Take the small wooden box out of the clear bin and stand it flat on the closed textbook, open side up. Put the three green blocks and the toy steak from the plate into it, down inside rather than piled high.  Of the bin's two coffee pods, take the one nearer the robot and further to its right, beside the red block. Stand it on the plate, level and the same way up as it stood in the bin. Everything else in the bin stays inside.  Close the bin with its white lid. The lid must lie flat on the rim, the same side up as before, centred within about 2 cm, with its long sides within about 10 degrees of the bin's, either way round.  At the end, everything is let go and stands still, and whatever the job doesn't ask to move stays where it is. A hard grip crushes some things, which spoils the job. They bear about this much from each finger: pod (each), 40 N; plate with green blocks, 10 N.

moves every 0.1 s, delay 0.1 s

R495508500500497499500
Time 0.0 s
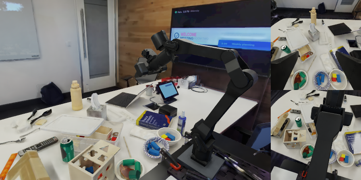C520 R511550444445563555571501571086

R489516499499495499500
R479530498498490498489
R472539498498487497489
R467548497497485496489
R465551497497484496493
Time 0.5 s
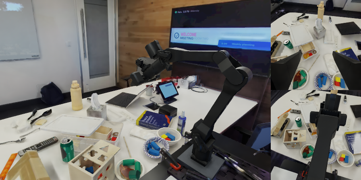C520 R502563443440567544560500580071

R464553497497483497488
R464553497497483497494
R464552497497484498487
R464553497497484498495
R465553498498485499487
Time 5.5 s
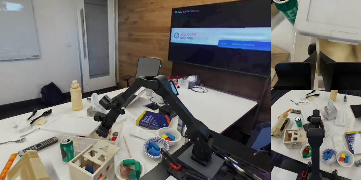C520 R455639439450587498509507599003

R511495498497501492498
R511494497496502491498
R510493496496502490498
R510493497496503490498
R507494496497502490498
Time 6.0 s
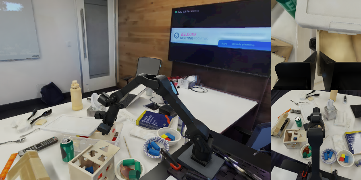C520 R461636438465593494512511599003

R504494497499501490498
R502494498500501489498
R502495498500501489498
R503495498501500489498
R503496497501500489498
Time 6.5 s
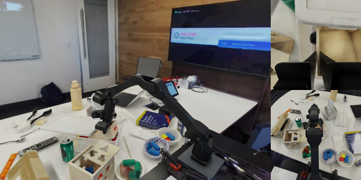C520 R462633437482598493516510598003

R502495498501500489498
R502495498501500490498
R506494498501500490498
R509495497502500490498
R512494497502499491498
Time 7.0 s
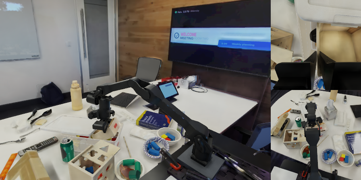C520 R464630436500600495517505599003

R513494498501499493498
R515493499501500497498
R516490500
R516487500502500504498
R514484500502499508498
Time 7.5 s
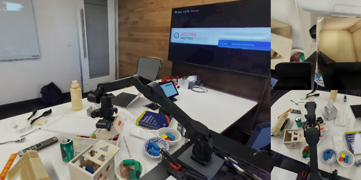C520 R471626435506600497516502599003

R513482501502499513498
R512480502502499516498
R513478503503500519498
R513478503504501521498
R520486517504508516498
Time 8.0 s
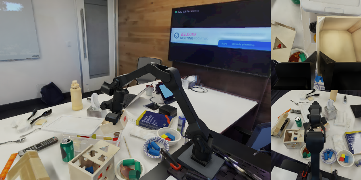C520 R477616436481598502516501599003

R527492531504516511498
R536499545504524506498
R540503553504529504498
R541504556504530503498
R542505556504530504498
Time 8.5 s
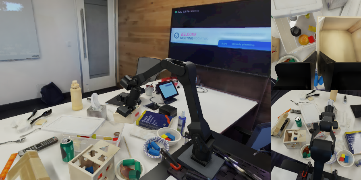C520 R493614455470594519549498587003

R541507555504529504498
R542510555504529504498
R542511555505528504498
R541513554505527504498
R540514554505526505498
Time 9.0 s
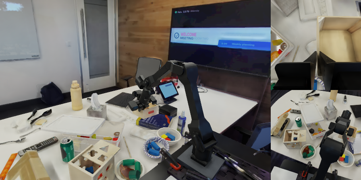C520 R514619482479590539585497552003

R540516554506526505498
R538518550506524505498
R535518547505522504498
R524523532503514503498
R513527520503508502498
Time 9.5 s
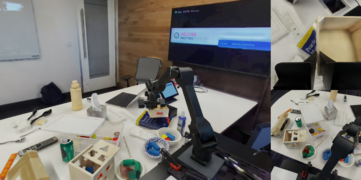C520 R532629506493585553599500513003

R505525509502503501498
R502520503
R500512501
R499507501
R500503501
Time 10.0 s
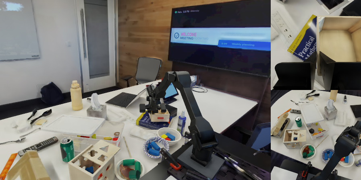C520 R535639509494584554600501509003

hold
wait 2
R499501500
R499503500500501499498
R501506500
R500504501
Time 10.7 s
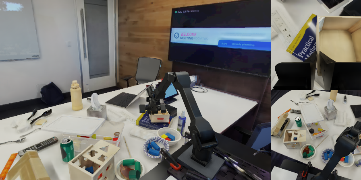C520 R535640509495584555600500508003

R499503501
R500503501
R500504501
R501504500
R501504500
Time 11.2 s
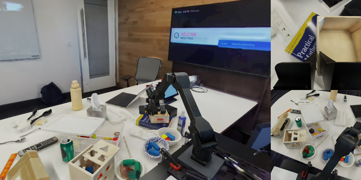C520 R534642509496584555600500508003

R501505500
R501506499
R500500500
R500500500
hold
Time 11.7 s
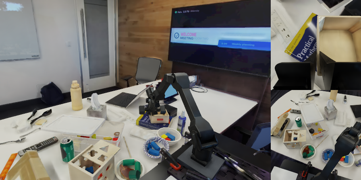C520 R534642510496583555600500508003

hold
hold
R501492497500500500517
R500482494500500500517
R500476486499500500516
R498474480
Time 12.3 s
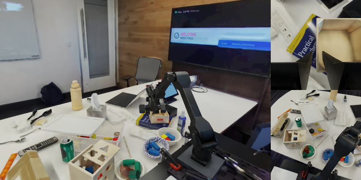C520 R534638508496583555600500508022

R493488462496498500500
R489499448493497499500
R486506436491495498506
R484506432491494498506
R485506430491493497508
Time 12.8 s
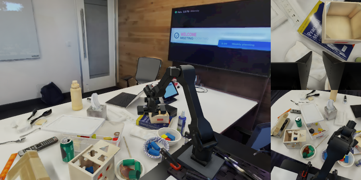C520 R530634485494588547599499513025

R484506430491493497500
R484506430491491496507
R484506430492490496500
R484505431493487495506
R485506429493486494500
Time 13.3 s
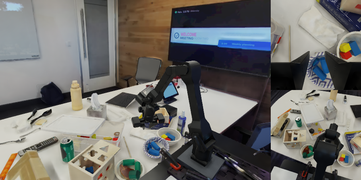C520 R522635451494594533596496529034

R485504430494484494507
R485504430494482493505
R485504430495479492507
R485504430496478492500
R486504432497478492506
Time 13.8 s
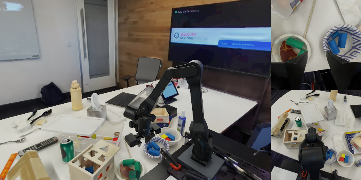C520 R515637416497598522581489558044

R486503435498478492500
R488502447499481494505
R491502458500485495500
R495502473501491496500
R496501481501494497500
